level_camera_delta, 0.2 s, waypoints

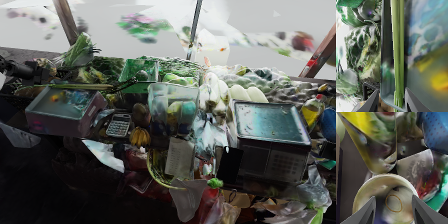R 688 627 388, 26 63 74, 94 1 -34, 44. L -541 456 635, 30 75 58, -13 64 -76, 31. Base. Head 10 47. Camera 685, 0 73 69, 100 -1 0

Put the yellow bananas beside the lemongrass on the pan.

R509487498501501498500 L534493489502499500501 B500500500
